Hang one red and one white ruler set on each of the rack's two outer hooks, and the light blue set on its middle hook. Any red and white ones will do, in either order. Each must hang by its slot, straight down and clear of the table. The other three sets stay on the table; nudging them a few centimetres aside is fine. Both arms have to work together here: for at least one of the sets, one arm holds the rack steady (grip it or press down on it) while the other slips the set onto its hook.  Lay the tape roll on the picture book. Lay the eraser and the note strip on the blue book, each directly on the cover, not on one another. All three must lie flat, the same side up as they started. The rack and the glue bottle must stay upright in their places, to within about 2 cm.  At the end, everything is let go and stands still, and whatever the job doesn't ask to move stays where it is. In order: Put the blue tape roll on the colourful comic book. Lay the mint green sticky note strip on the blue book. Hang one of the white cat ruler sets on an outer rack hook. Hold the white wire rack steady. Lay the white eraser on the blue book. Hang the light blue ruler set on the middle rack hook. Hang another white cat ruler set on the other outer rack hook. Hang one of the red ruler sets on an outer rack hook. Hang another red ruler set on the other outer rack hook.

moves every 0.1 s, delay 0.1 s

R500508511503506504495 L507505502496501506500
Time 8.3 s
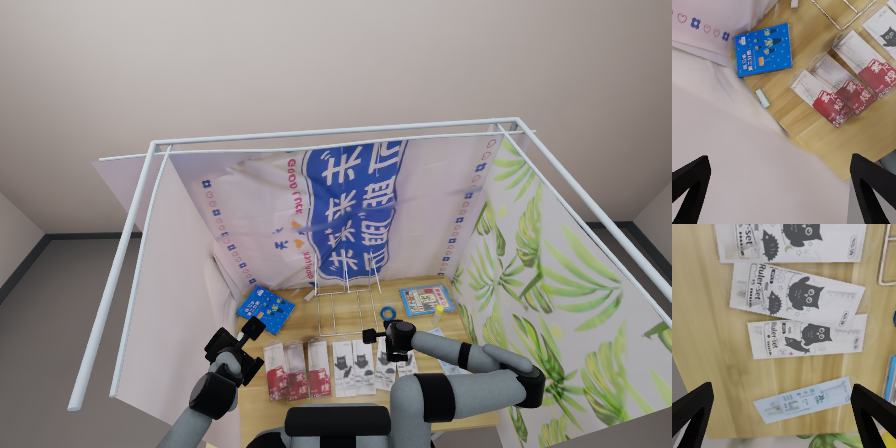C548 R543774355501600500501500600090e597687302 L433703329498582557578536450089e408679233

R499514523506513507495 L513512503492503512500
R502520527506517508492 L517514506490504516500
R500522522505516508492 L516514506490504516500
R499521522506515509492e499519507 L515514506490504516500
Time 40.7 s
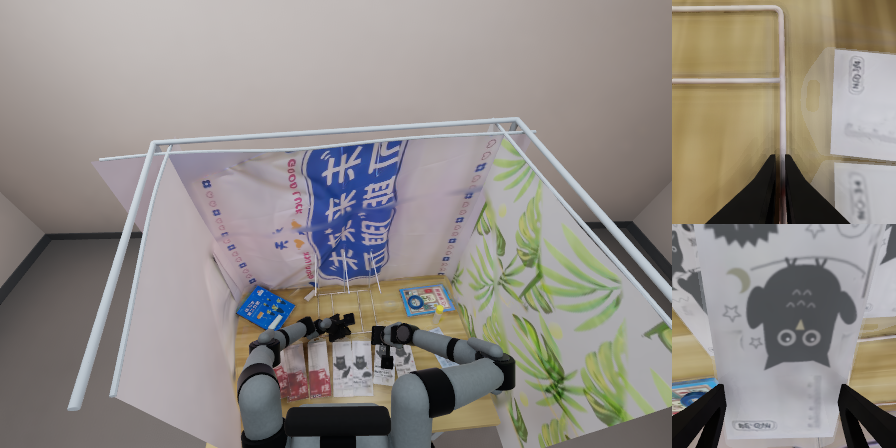C548 R541801376504593536401500511072e591698312 L507826391567574507510500400006e443726334

R500469506520496500500
R499469505520496500500
R499469505519496499500
R498468506519496500500
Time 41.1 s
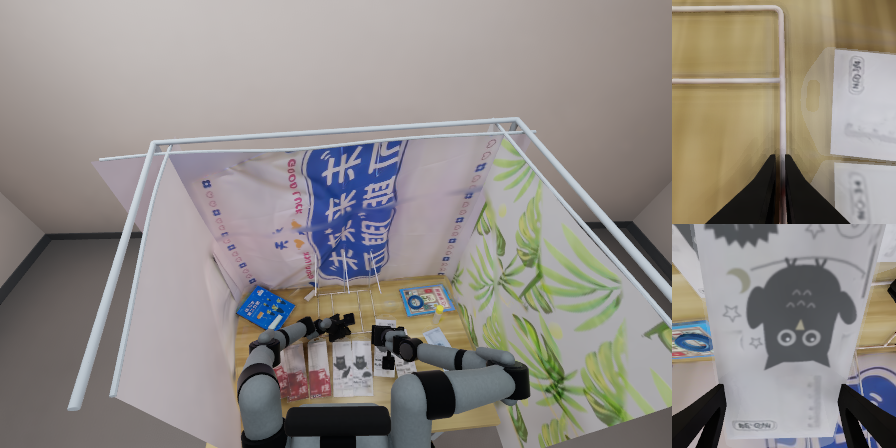C548 R540790378501580560400498505072e594694306 L507826391567574507510500400006e443726334

R498468507520497500500
R498468505520497500500
R497469503519496499500
R498469504519496499500
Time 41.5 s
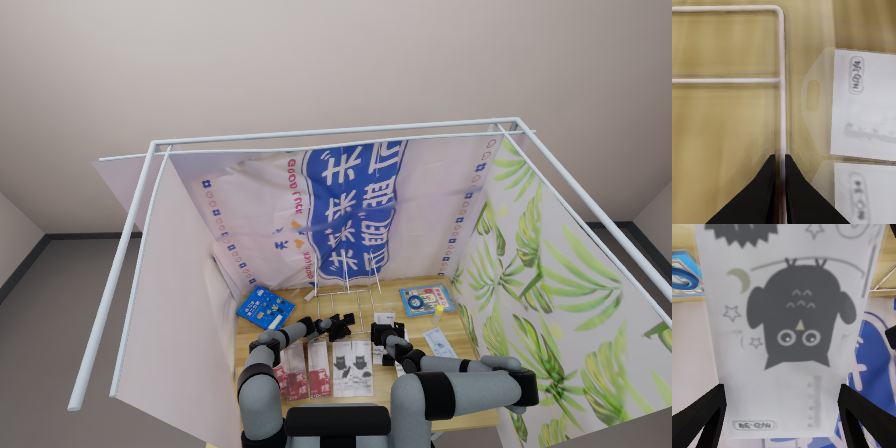C548 R538778381497560580400497498072e596692302 L507826391567574507510500400006e443726334

R498470504519497500500
R498470503519497500500
R498472505518497499500
R499475508517497499500e495497508
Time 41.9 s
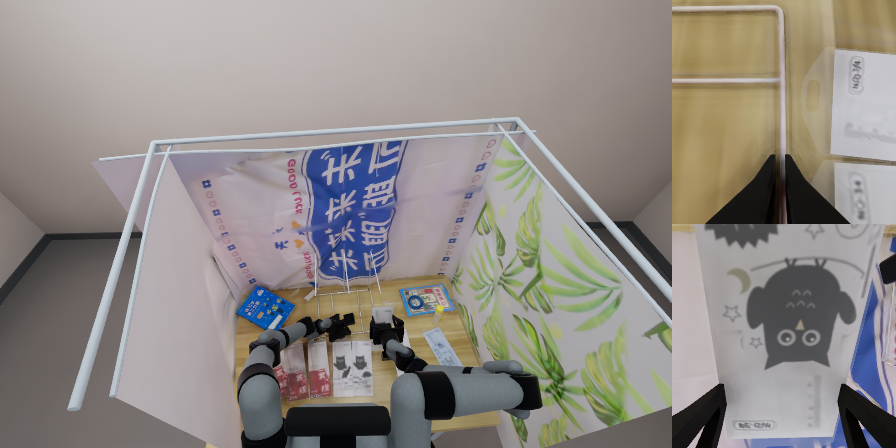C548 R536767382491537593400498491072e596692300 L507826391567574507510500400006e443726334

R500487513511499499500e492499514
R496495517506499499500
R495492520505499501500
R497496514503499501500
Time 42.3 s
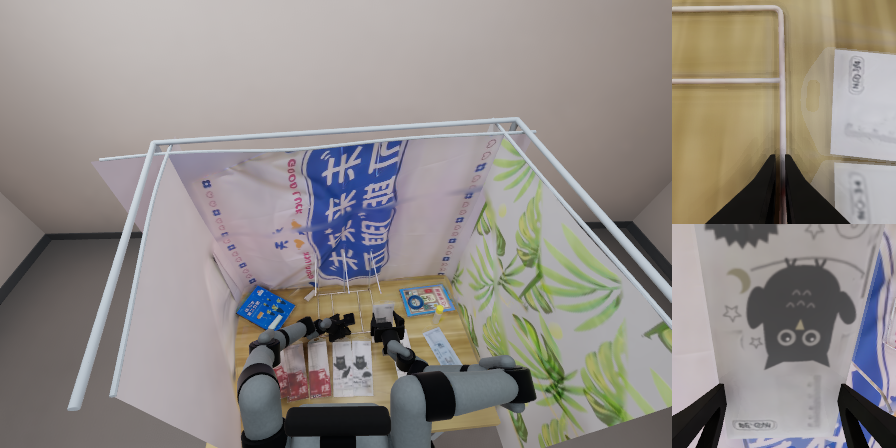C548 R536765385490526596401501490072e594693304 L507826391567574507510500400006e443726334

R500500510e492497513
R498499508502500500500e491495514
R497496508
R498493511
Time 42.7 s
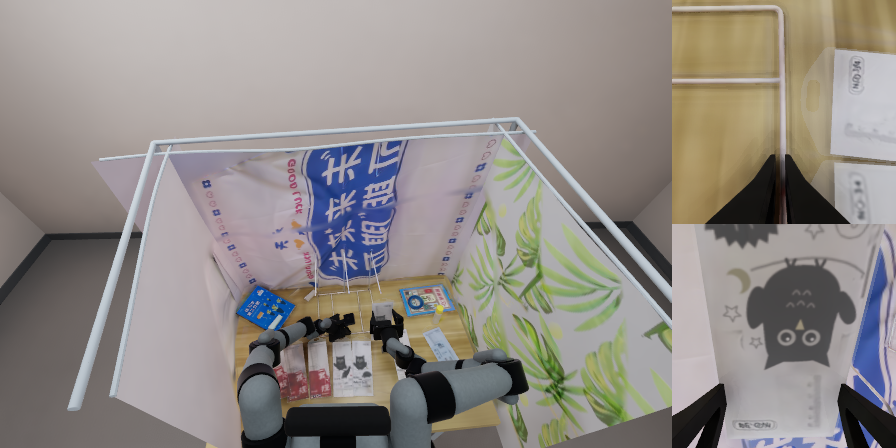C548 R536767388490526596401501490072e592693308 L507826391567574507510500400006e443726334

R500496509
R500497508e493495509
R500497506e492493510
R498495505
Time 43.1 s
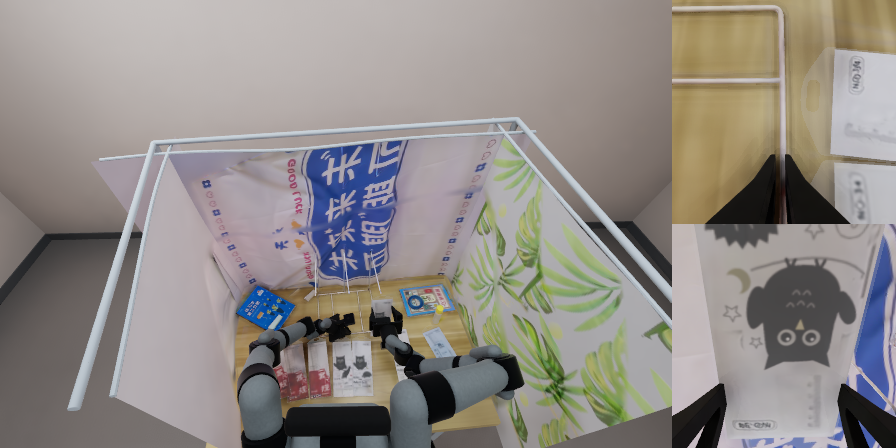C548 R536767390490525596401501490072e590693310 L507826391567574507510500400006e443726334

R499493505
R500494504
R501494504
R501494503
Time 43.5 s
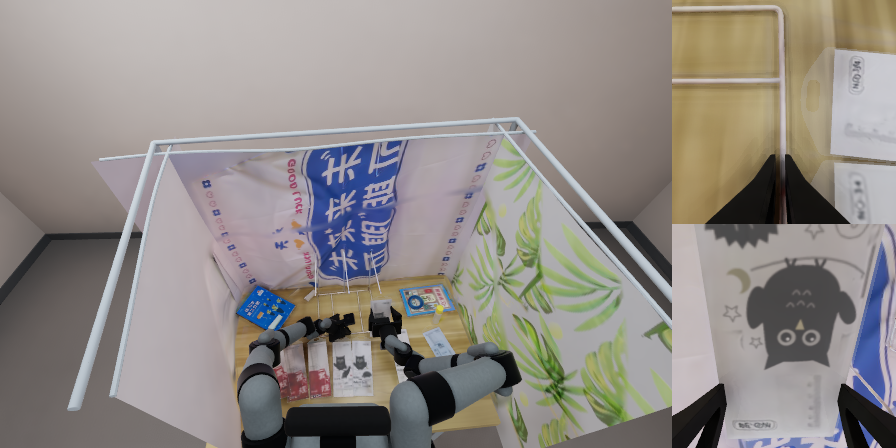C548 R535767391490524596401501489072e589693311 L507826391567574507510500400006e443726334

R501495502
R501498501
hold
hold
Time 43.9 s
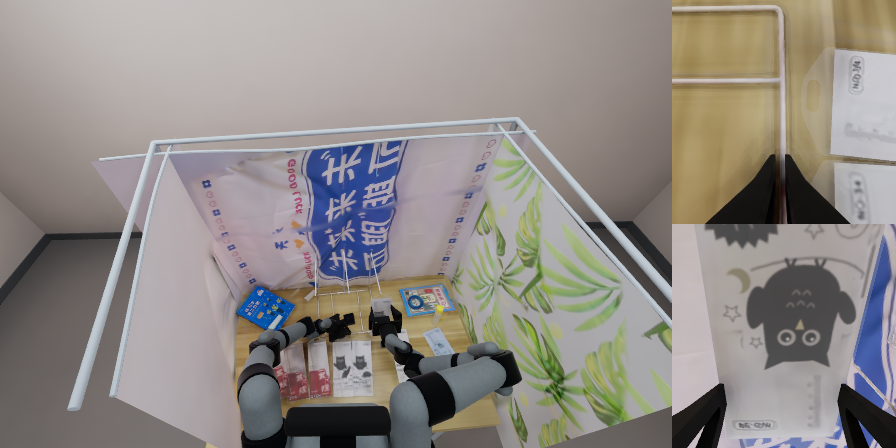C548 R535766391490523597401501489072e589692311 L507826391567574507510500400006e443726334

hold
R501500504
R501501507
R501502509499499500500
R498505508
R498504504e494498508
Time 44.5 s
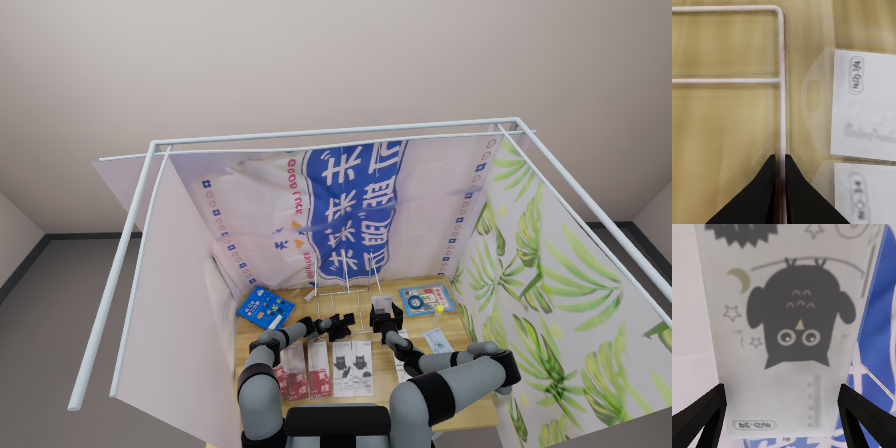C548 R537766394491523597400501491072e589692312 L507826391567574507510500400006e443726334

R497504504e493498509
R496503504
R496502506
R497503505
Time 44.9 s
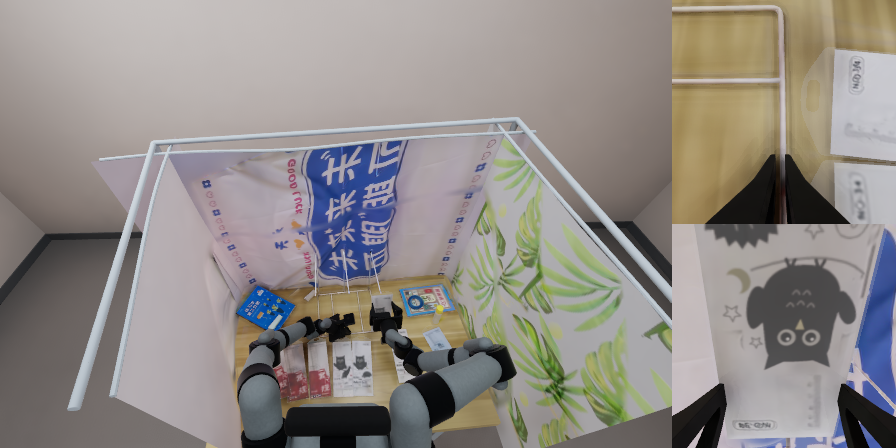C548 R537767396491524597400501490072e587692314 L507826391567574507510500400006e443726334

R497504504
R497505504
R497504502
R497503500e496499504
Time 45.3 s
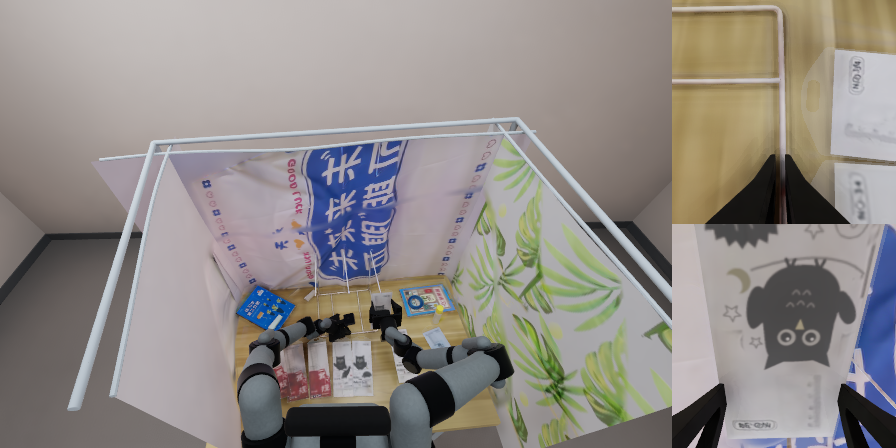C548 R536768398491523597400501490072e586693315 L507826391567574507510500400006e443726334

R497502499e496498504
R497502499
hold
hold
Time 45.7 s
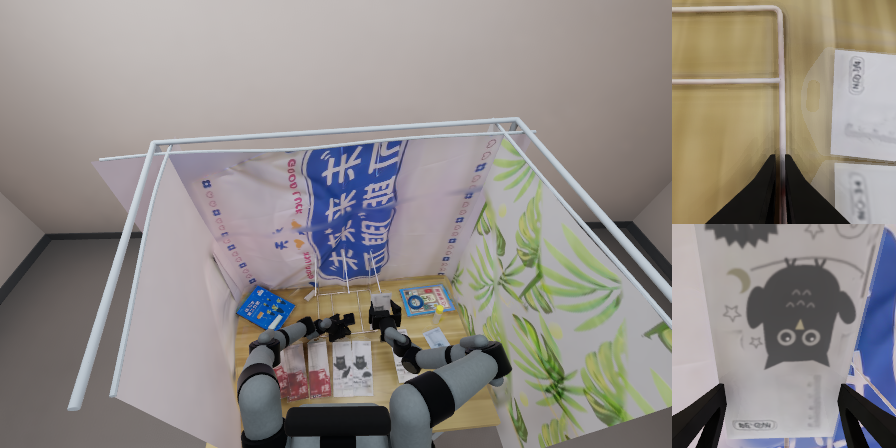C548 R536769398491524597400501490072e586693316 L507826391567574507510500400006e443726334

hold
hold
R499502502500499501500
R498504505
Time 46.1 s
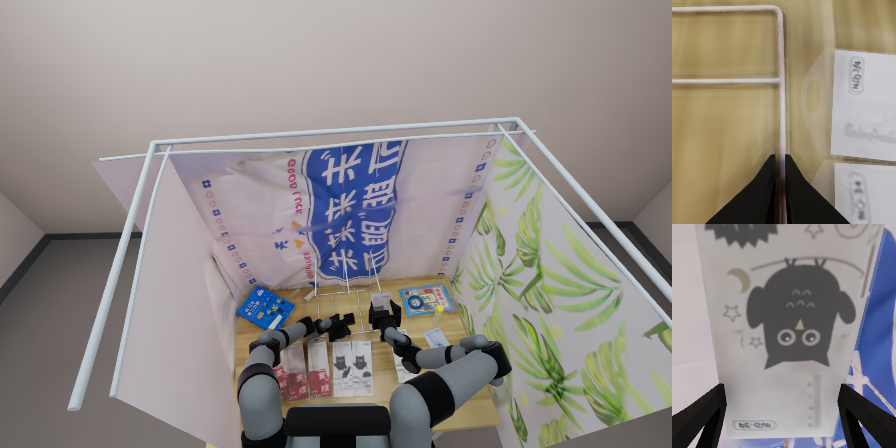C548 R536769398490524597401501489072e585693316 L507826391567574507510500400006e443726334

R499505507
R497506506
R497505511
R497503516
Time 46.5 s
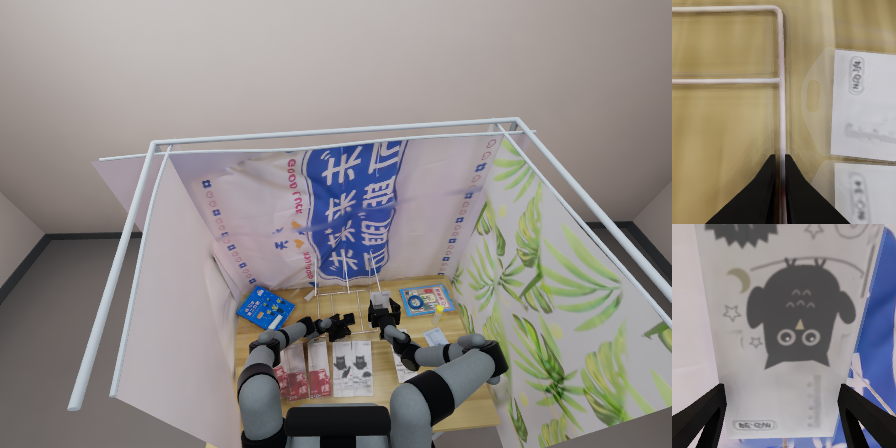C548 R535770401489523597401500489071e585694318 L507826391567574507510500400006e443726334

R498501511
R498502502
R500503499499499500519
R500503499499499500519
